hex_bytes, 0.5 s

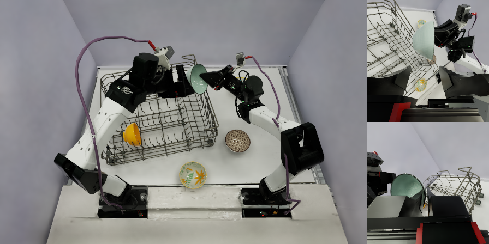R 79 629 579, -77 -26 58, 34 60 73, 7. L -6 597 478, 64 49 59, 76 -54 -37, 82. Camera 966, 0 87 50, 100 0 0

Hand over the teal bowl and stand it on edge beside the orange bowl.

7FB8017F97F77F47FFFFF8127BE9978108147FC000
